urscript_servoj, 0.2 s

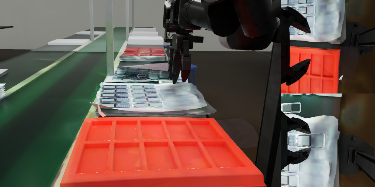R joints -72 -61 103 -129 38 -21 72, 246 -176 78, 0 0 -100, -10 99 0, 54. L joints -45 57 -66 -138 -31 -9 -96, 255 129 156, 0 -1 -100, -10 99 -1, 92. Camera 393 1088 397, 0 -96 -29, -100 -1 1
servoj([-1.2505, -1.0662, 1.8006, -2.2570, 0.6632, -0.3598, 1.2512]) # right
rq_move(107) # right
servoj([-0.7878, 0.9891, -1.1533, -2.4016, -0.5485, -0.1532, -1.6711]) # left
rq_move(0) # left

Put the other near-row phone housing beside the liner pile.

servoj([-1.2729, -1.1316, 1.8028, -2.1969, 0.7151, -0.4667, 1.1589]) # right
rq_move(144) # right
